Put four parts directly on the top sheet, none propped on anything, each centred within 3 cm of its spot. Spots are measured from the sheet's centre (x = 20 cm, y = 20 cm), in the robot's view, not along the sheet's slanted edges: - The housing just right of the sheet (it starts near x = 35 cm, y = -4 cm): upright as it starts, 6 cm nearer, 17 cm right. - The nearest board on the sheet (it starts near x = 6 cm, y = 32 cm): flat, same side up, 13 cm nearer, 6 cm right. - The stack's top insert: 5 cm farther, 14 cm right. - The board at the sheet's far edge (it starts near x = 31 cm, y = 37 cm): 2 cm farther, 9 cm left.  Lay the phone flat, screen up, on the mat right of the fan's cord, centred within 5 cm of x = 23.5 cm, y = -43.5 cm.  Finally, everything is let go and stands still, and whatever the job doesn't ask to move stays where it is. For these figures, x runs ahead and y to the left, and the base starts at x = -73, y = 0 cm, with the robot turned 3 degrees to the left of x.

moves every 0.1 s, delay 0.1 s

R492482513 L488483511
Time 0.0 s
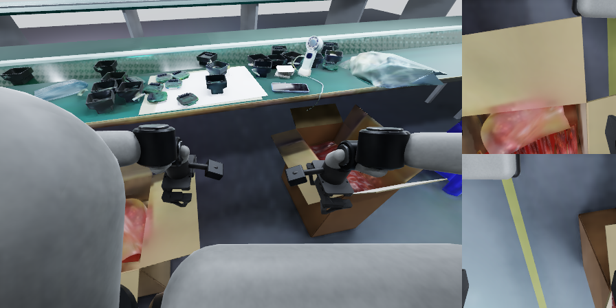C546 R560613317499600498500502600089e614525267 L466612323497600503501503400089e414522266

R483463528 L477464523
R476454541 L465455535
R474458539 L465458533
R472463538e477487530 L466464531
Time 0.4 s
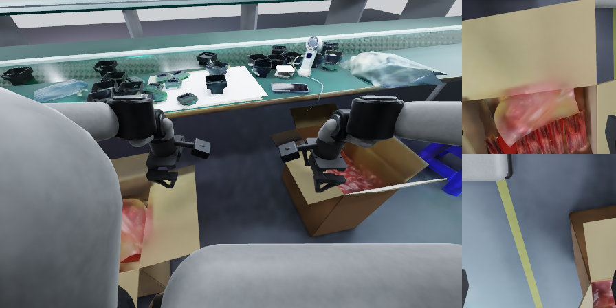C546 R554600328500600498501502600089e611523273 L457599332497600503501503400089e414517263

R471463540e474487531 L465466532500499500500e504485497
R473468537502499500480 L469472529500497500480e504490502
R476477531502499500480 L477477526500497500480
R481482526501499500491 L486483523499498498491
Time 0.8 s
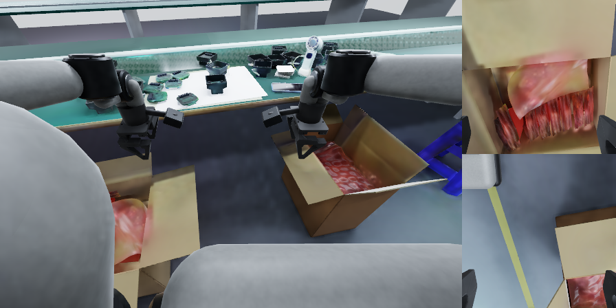C546 R544587343500600498501502600073e602519284 L442587344496600503506503400073e415512261

R487487518 L490490515
R486485521502499500484 L487490516500498499484
R482486525501499500483 L485489519499498499483
R479484529501499500491e473489516 L479486525500497499491
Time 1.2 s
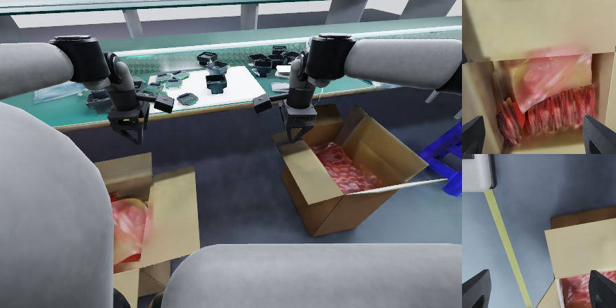C546 R539582353500600498503502600050e595517290 L434581352499600501512501401050e416513265

R483487520e478487511 L488491517500499500500
R486489517502498500485 L491495514499499500484
R487493516501498500485 L492495514499500499484
R488495515501499500492 L490494514500499500492
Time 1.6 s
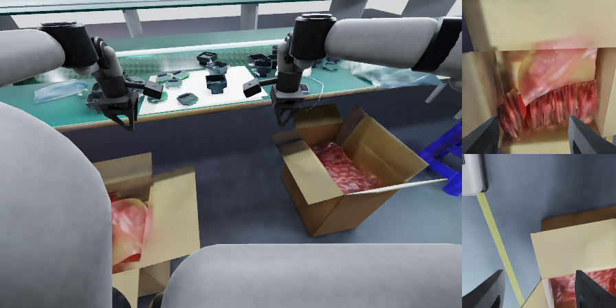C546 R534578360500600499502501600039e588515294 L429578358500600500515500401038e416514268

R489493512 L493496510
R491493510e487490503 L496497509
R493495509e488489502 L497497508500500500500e506496507
R494495508 L498497507e506494506
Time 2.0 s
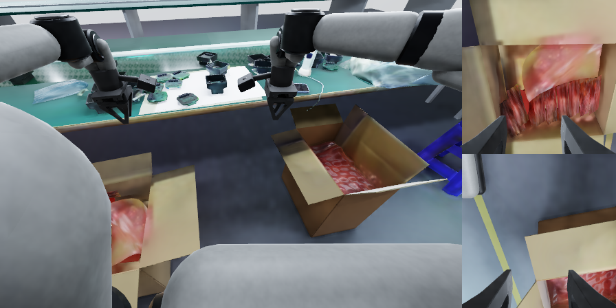C546 R531576364501600499502501600034e583513297 L424577361500600499517499402033e417515271

R494496506 L501495508
R495497505 L502493509
R496497505 L500496507
R496497506 L499497506501500500500
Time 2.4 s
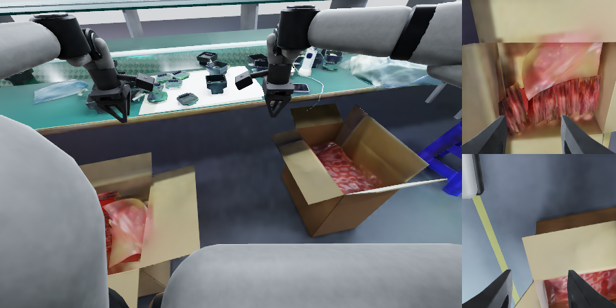C546 R530576366501600499502501600034e580512297 L423576363500600499518499402033e419514272

R496496506e492492500 L500497506
R497497504e493492499 L501498504
R497497502 L502498503e504495502
R497499501 L502498502e504495502
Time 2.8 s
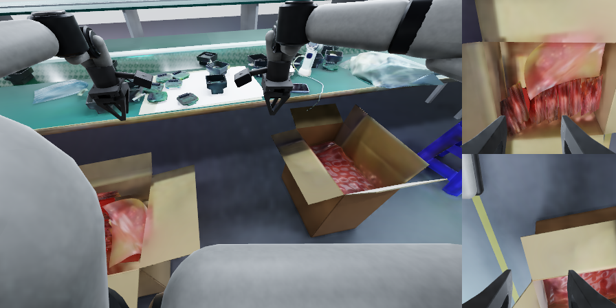C546 R529575367501600499502501600034e578510298 L422576363500600499519499402033e419514273

R498499501 L503497503
R498499501 L504496504
R498499501 L505498504
R498499501 L503499503
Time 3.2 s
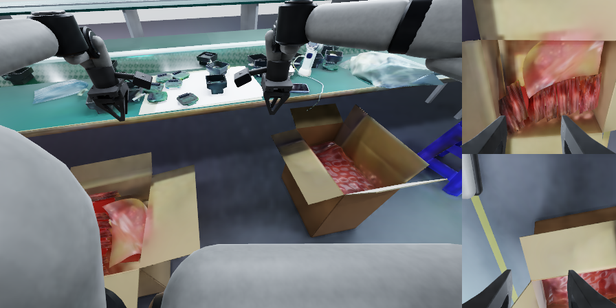C546 R529574368501600500502500600034e578510298 L422576364500600499518499402033e419513273

L502499502
hold
hold
hold
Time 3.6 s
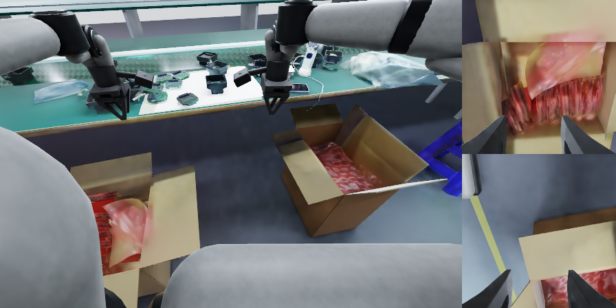C546 R529574368501600500501500600034e578510298 L423575364500600500518500402033e420513274

hold
B505499500
B510499500
B515498500
B518498500
B519497500
B519497500
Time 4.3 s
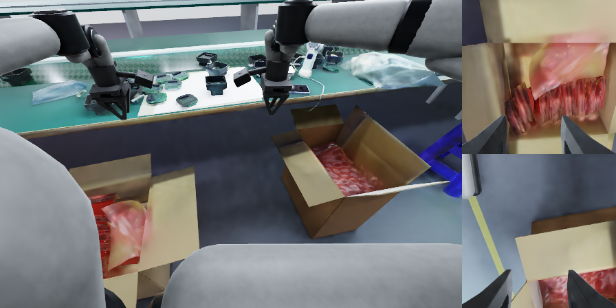C545 R528576372501600500500500600034e579512303 L422576367500600500519500402033e421515276

B519497500
B519497500
B519498500
B519498500
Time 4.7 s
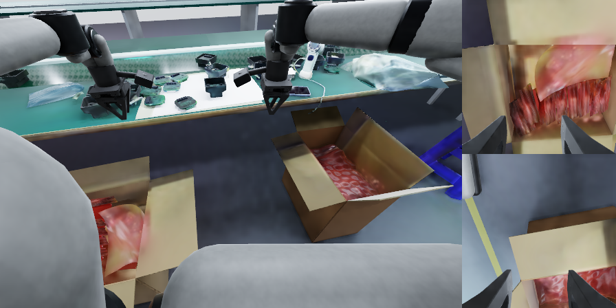C545 R527576371501600500501500600034e577512301 L421576366500600500518500402033e419514275

B519498501
B519497500
B520497500
B520497500
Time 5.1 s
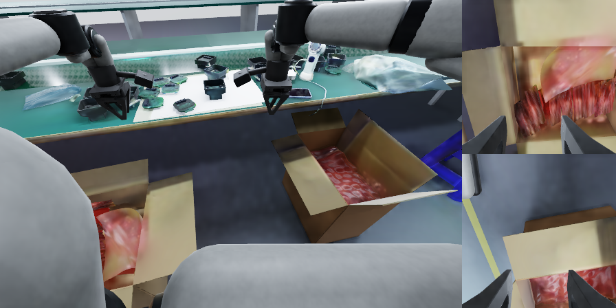C546 R529576370501600500500500600034e580512301 L423577365500600500519500402033e422515274

B520497500
B519497500
B519497500
B519497500
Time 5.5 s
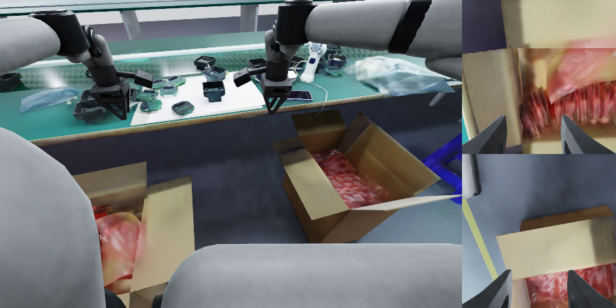C546 R525579369501600500500500600034e575515300 L419580365500600500518500402033e416518274

B519497500
B519497500
B519498500
B519498500
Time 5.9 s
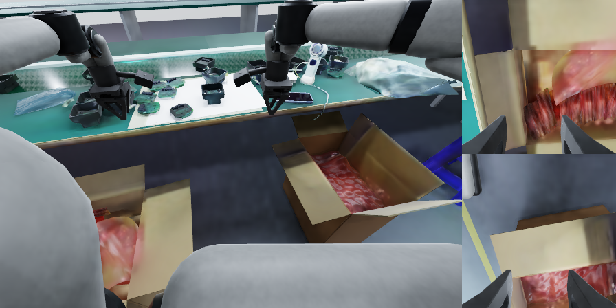C546 R526574368501600500499500600034e577510299 L420574363500600500520500402033e419512272

B519498500
B519497500
B519497500
B519497500
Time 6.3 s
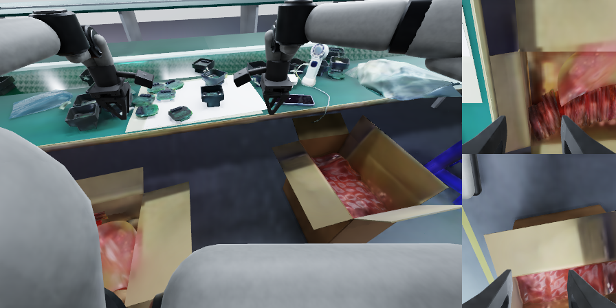C546 R529576366501600500501500600034e579511296 L423576361500600500518500402033e421514271

B519497500
B519497500
B519497500
B519497500
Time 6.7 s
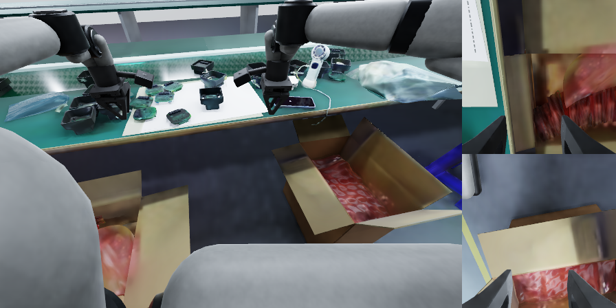C546 R528578369501600500501500600034e578514300 L422579365500600500518500402033e420517274

B519497500
B519497500
B519498500
B520498500
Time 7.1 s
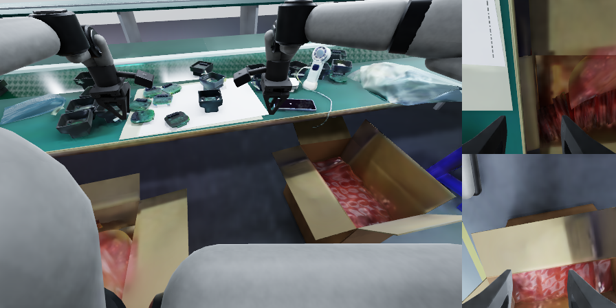C546 R530578368501600500501500600034e579514298 L424579365500600500517500402033e421517274

B520498500
B520497500
B519497500
B519497500
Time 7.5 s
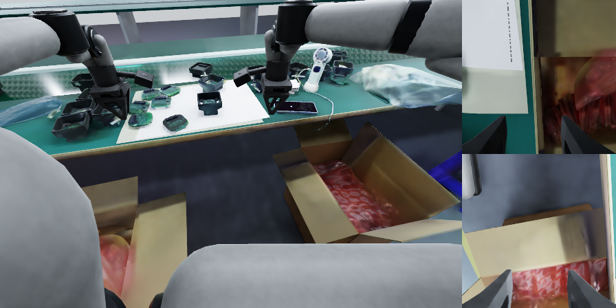C546 R528577365501600500500500600034e578512296 L422577361500600500519500402033e420515270

B519497500
B519497500
B519497500
B519497500
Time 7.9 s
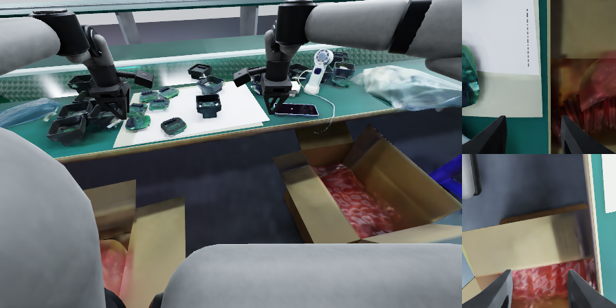C546 R530575364501600500501500600034e579511294 L423575361500600500518500402033e421513270

B519497500
B519497500
B519497500
B519498500
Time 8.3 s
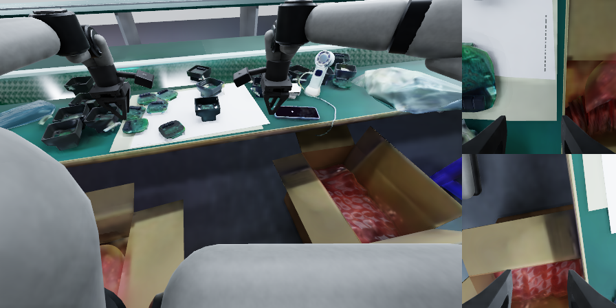C546 R526575366501600500499500600034e577511297 L420576360500600500520500402033e419514270

B519498500
B519498500
B519497500
B519497500
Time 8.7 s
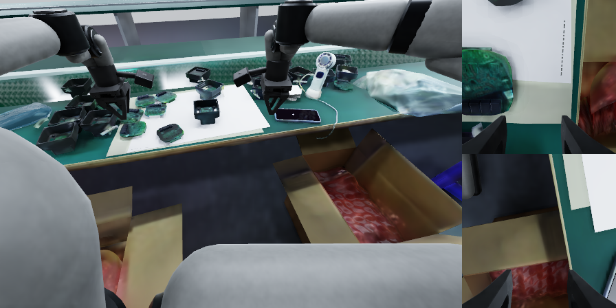C546 R526578369501600500501500600034e575513299 L420578366500600500518500402033e417516275

B519497500
B519497500
B519497500
B519497500
